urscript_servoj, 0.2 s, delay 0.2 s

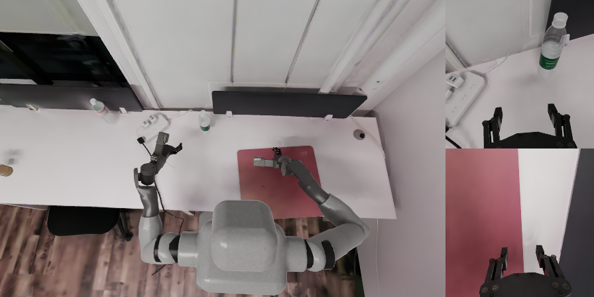R joints 24 50 -44 -114 -37 40 59, 448 -193 125, 52 11 -84, 84 7 53, 46. L joints 8 25 -18 -116 -10 56 -32, 471 323 194, 79 -22 -57, -27 -96 0, 72. Camera 41 56 1300, 35 2 -94, 4 -100 0
servoj([0.4106, 0.8747, -0.7607, -1.9859, -0.6484, 0.6901, 1.0352]) # right
rq_move(93) # right
servoj([0.1338, 0.4336, -0.3194, -2.0302, -0.1733, 0.9714, -0.5631]) # left
rq_move(0) # left

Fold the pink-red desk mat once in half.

servoj([0.6164, 0.7895, -1.0785, -1.9839, -0.8882, 0.4095, 1.2665]) # right
rq_move(94) # right
